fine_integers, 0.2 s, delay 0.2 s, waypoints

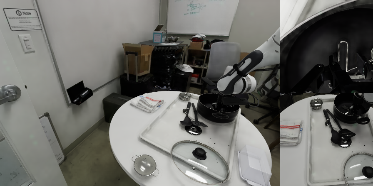R 576 -308 24, -1 0 -100, 76 65 0, 36. Camera 434 606 598, 61 -64 -47, -72 -69 -1
57633,-30777,2407,-13124,-28460,-20,3607

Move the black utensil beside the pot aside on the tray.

57680,-30809,8509,-13023,-28556,-14,3648
